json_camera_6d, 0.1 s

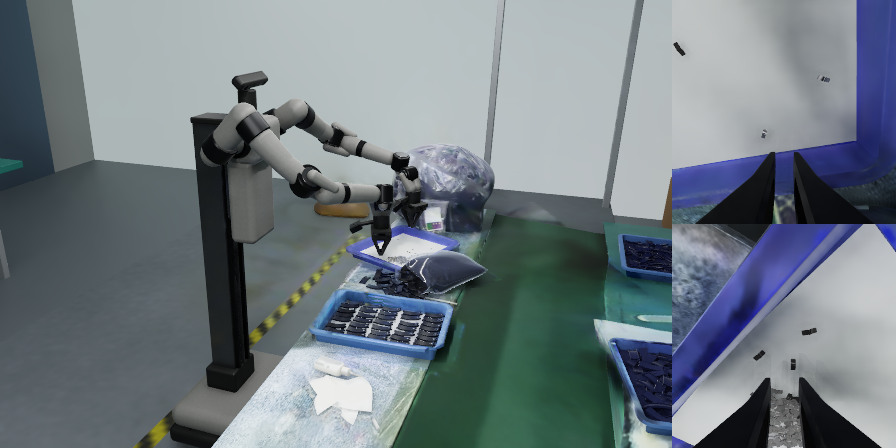R 156 95 2066, 0 95 32, 1 -32 95, 18. L 284 1 2227, 0 94 35, -59 -29 76, 11. Camera 836, 0 -94 -34
{"right": {"position": [0.156, 0.095, 2.066], "rotation": [-1.000, 0.001, 0.008, 0.007, -0.318, 0.948], "gripper": 0.018}, "left": {"position": [0.284, 0.001, 2.227], "rotation": [-0.808, 0.205, -0.552, -0.589, -0.289, 0.755], "gripper": 0.011}}

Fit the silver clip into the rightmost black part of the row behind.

{"right": {"position": [0.154, 0.095, 2.074], "rotation": [-1.000, 0.001, -0.002, -0.003, -0.337, 0.941], "gripper": 0.019}, "left": {"position": [0.284, 0.000, 2.224], "rotation": [-0.813, 0.201, -0.547, -0.583, -0.283, 0.762], "gripper": 0.012}}
